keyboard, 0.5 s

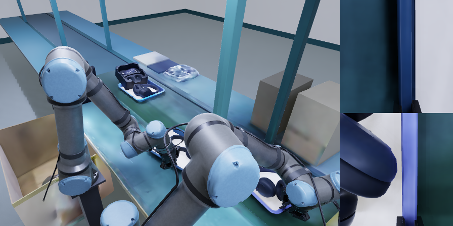R 463 861 574, -19 93 33, 45 38 -81, 11. L 20 862 818, 24 93 29, 59 -38 72, 11. Camera 905, 0 56 83, 100 0 0

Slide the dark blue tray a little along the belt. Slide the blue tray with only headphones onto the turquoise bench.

R> a12 w24 q1 x11 L> a21 s17 e1 x11
